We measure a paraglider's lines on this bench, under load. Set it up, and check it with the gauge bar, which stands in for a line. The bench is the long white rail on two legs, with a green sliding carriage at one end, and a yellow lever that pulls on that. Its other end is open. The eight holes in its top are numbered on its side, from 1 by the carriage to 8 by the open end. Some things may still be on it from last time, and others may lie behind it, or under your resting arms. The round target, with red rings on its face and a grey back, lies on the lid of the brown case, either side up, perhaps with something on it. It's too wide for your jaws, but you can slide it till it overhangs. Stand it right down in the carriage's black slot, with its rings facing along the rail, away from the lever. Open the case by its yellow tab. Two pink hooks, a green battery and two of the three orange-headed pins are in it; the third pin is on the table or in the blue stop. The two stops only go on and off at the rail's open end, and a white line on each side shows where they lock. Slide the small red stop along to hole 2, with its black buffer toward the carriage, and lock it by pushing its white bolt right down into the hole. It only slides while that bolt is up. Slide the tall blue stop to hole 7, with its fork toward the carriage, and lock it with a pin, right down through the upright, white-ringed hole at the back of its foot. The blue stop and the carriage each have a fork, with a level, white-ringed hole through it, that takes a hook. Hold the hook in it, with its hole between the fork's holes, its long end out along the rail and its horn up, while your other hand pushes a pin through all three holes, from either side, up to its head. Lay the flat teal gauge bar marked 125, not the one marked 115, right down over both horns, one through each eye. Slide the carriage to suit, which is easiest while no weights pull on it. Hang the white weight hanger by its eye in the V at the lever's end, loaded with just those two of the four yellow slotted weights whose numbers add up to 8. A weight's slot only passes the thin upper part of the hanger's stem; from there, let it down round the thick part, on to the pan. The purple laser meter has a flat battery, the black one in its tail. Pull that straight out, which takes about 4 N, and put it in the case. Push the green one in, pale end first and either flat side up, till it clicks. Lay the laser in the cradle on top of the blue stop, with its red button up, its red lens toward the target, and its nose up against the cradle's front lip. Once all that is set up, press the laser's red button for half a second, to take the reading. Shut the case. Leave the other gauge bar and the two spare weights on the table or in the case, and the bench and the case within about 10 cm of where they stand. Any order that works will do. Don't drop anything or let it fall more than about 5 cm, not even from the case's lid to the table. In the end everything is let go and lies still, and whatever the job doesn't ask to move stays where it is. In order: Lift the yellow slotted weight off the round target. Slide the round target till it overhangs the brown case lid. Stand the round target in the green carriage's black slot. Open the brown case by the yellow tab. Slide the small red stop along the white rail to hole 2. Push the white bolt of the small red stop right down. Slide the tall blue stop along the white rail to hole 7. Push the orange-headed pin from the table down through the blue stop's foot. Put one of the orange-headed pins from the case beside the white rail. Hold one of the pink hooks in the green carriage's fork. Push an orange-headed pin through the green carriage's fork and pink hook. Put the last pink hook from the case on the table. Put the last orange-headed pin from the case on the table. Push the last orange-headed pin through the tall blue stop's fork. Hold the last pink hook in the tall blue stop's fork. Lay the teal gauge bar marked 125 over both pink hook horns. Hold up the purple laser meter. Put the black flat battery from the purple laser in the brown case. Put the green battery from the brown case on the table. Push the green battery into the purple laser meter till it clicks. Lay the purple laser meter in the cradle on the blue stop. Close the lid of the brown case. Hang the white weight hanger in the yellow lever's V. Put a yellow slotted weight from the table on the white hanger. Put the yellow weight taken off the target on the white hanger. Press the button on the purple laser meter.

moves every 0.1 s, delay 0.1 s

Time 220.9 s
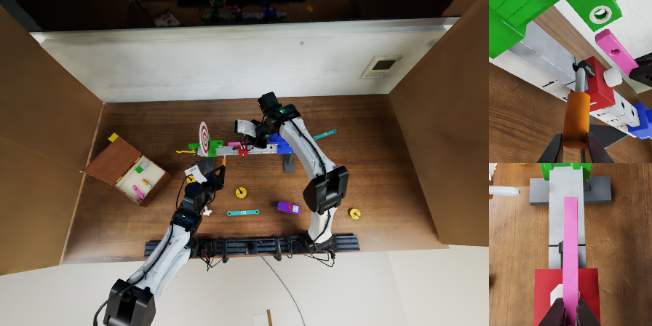C570 R495682336438579497499503600008 L473684316541528587555417501013

R492490498501497504493 L499481512503499493490
R495493499 L502480505504501494490
R498499498 L503477502506502495490
R500501499 L503477501506502495490
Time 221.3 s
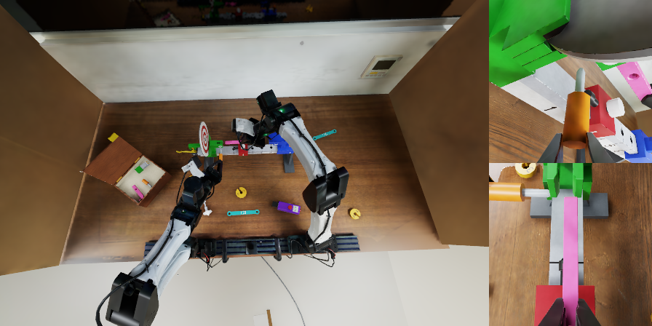C570 R492679336435576497496501600008 L472685319539530587553415505013

R501503499 L503477501506502496490
R501503500 L503477501506502496490
R500502500 L503480500506502496490
R500502500 L502486499505502497490
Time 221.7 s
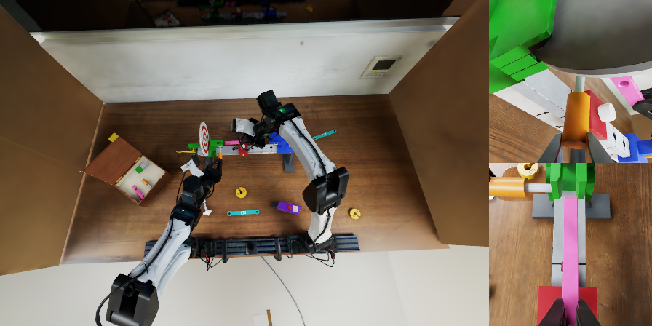C570 R492679336435576496496501600008 L472683319539528588552415504013

L502487499504502498490
L502487499504502499490
L502487499505502499490
L502488500505502499490
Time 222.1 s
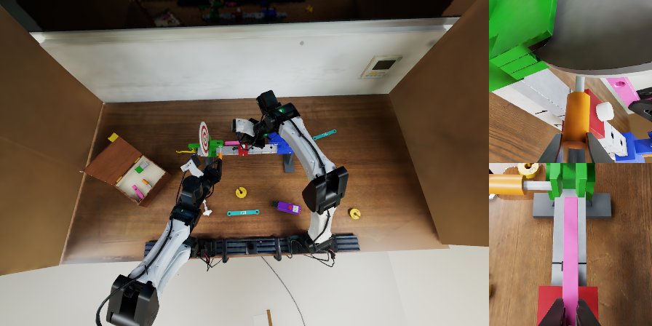C570 R492679336435576496496502600008 L472683319540528587551414504013

L502489500504501499490
L502489500504501500490
L502489500504501500490
L502490500504501500490
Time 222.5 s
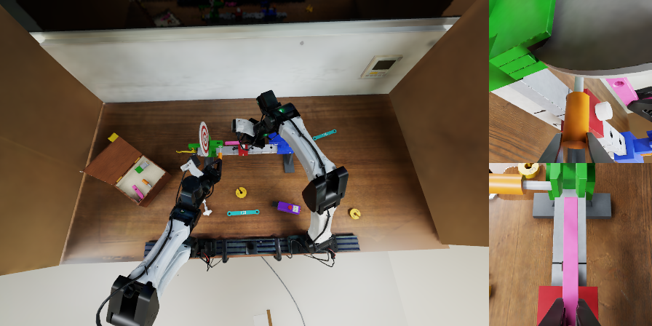C570 R492679336435576496496502600008 L472682319540527588550414504013

L502492501503501500490
L502493501
L501493501
L501494501
L501494501
R499502500 L502492500504499500490
R498503499500502500493 L502489499505498500490
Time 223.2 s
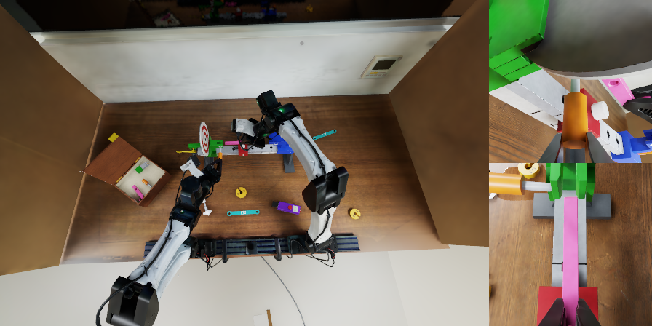C570 R492679336435576496496502600008 L472682319541526587550414503013

R498503499 L501490499504497500490
R500500500500500500493 L500500500500500500490
R500500500 L500500500500500500490
L501517501494500501490
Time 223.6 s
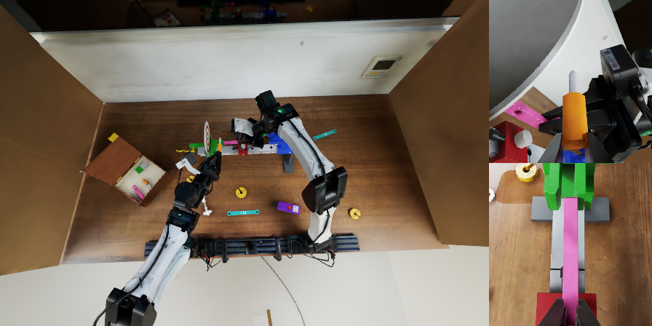C570 R491679336435576496496502600008 L474660318544499590544413477013

R499500502 L501526502490500502490
L501546506484499504490
L501555508481499504490
L501555508481499504490
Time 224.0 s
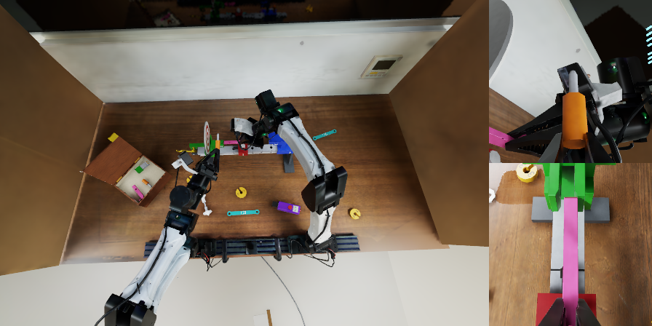C570 R491679336435576497496501600008 L473653317544490589542415470013

L501556509480499504490
L501553507482499504490
L500542504486499503490
L498528501491499501490
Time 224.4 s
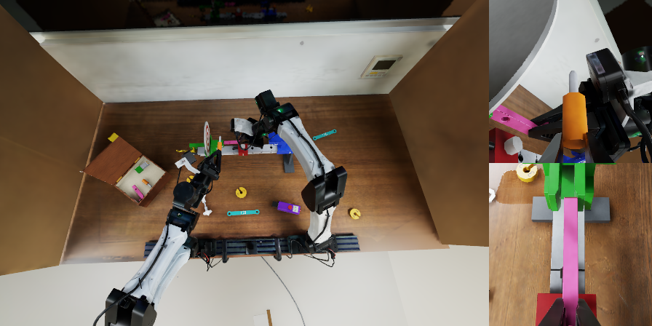C570 R491679336435576497496501600008 L474661318544500590545413478013

L498516501494499500490
L499509500497499500490
L500505500
L499503500
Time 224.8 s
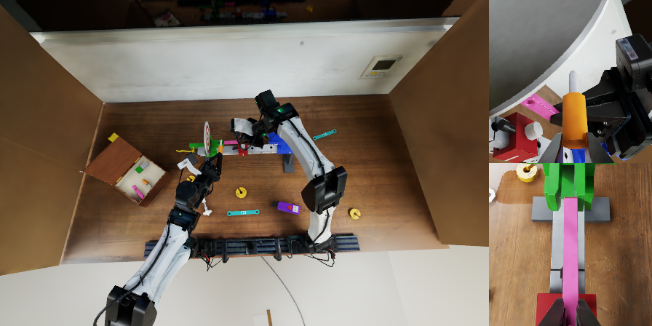C570 R491679336435576497496501600008 L474666318544506590546413484013

hold
hold
hold
R500503499500501501493 L500501500
R499505498 L500503500499500500490
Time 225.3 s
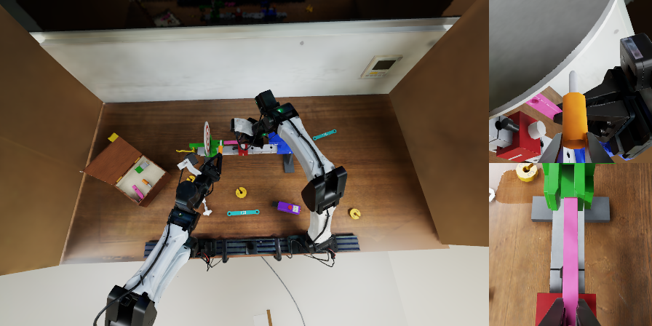C570 R491679336435576497496501600008 L474667318543507590546413484013

R499507496498502500493 L500503500
R497504493497502500493 L500504499498500500490
R495501493 L500507499497499500490
R493500493 L500509499497499500490
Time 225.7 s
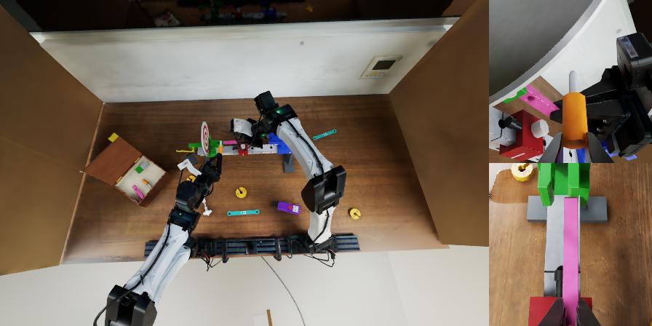C570 R490681337435576498497500600008 L474668318543509590546412486013

R494500493 L500507498
R493500494 L500507498497500499490
R492499494 L501507498497500499490
R491499495 L501507498497500499490
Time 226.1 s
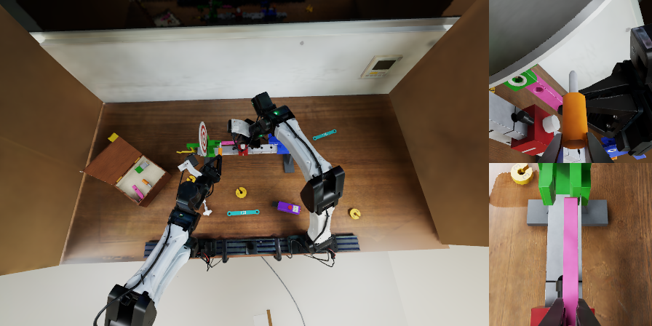C570 R488681336435576498498500600008 L473671318542511590546412490013

R492499496 L501506498
R491499498 L501507498498500500490
R491499500 L501507498497499500490
R490499500 L502508498497499500490
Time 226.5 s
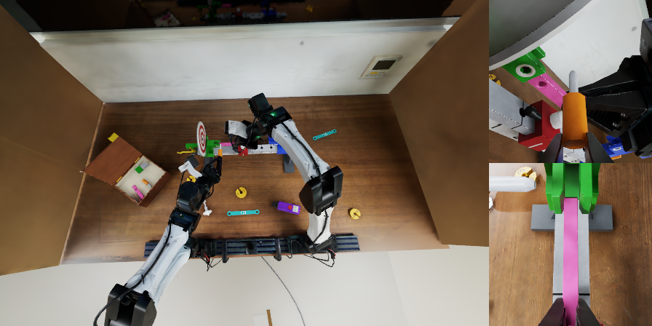C570 R486681335435576497497501600008 L473673318541513590546412492013

R492498500 L501506498
R495498501 L500507499498499499490
R498498501 L500508499497500499490
R498498501 L501508498497500499490
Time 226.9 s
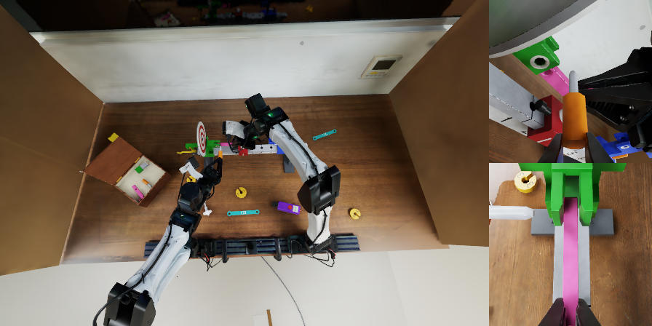C570 R484681335435576497497501600008 L473676317540516590546411495013

R499498501 L501506498
R499498501 L501508498497500500490
R499498501 L501508498497500500490
R499498501 L502509498496499500490
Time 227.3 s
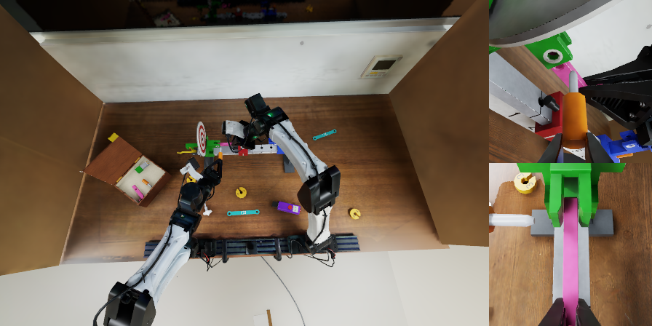C570 R484681335435576497498502600007 L473678317540518590546411498013

L502508499
R500498500 L501508499
R500497500 L500509499497499500490
R500496500 L500508498497499499490
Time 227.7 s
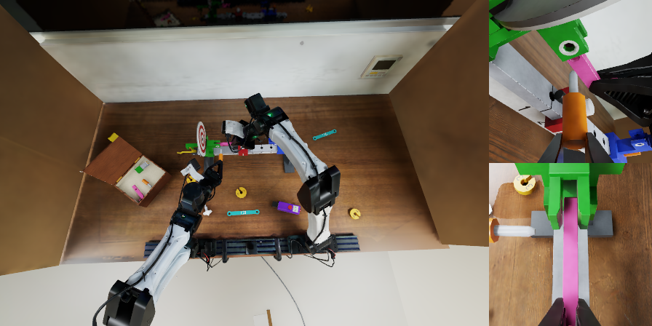C570 R483681335435576497498502600008 L473680316539521590546411501013

R500496500 L501505499
R501498500 L501507498497500499490
L501509498497500500490
L501509498497500500490
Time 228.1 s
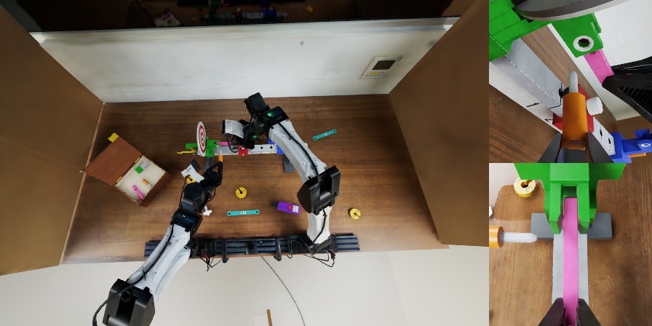C570 R483680335434576498498501600008 L472682316538523590545411504013

L501508498
L501508499497500500490
L502509498497500500490
L502510498496499500490
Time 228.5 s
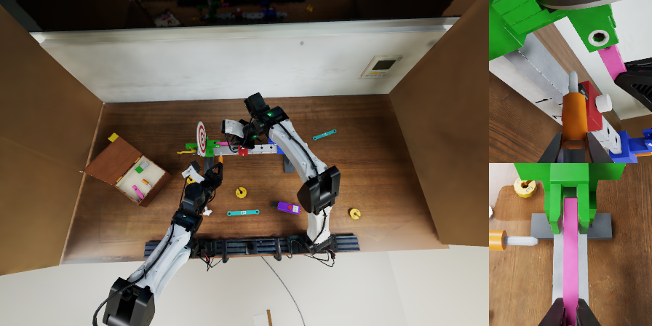C570 R483680335434575498498501600008 L472684315538525589546411506013

L501508498497499500490
L500508499497499499490
L500509499497499499490
L501510498496500499490
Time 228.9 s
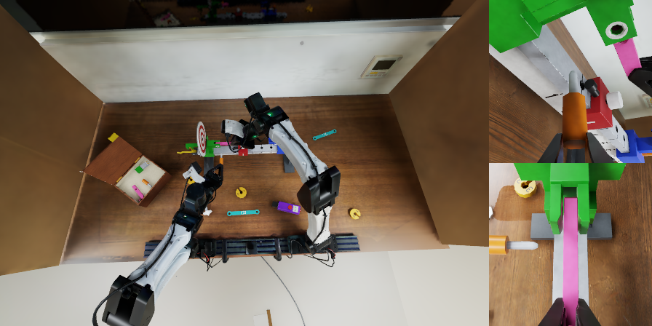C570 R483680335434576498498502600008 L472687315537528589546411510013

L501506499
L501506499498500500490
L501508498497500500490
L501510498497499500490
